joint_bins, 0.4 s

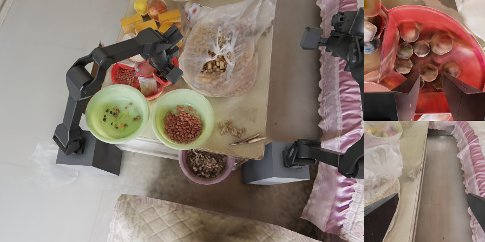R joints 0 70 74 -43 0 1, 358 -423 748, 79 -1 -62, -2 -100 -1, 86. L joints -44 127 103 -57 -1 -4, 332 100 496, 11 -10 -99, -65 -76 0, 28. Camera -164 9 1386, 30 1 -95, 6 -100 1

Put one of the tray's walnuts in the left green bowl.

128 128 128 128 128 128 255 129 132 129 130 130 129 84
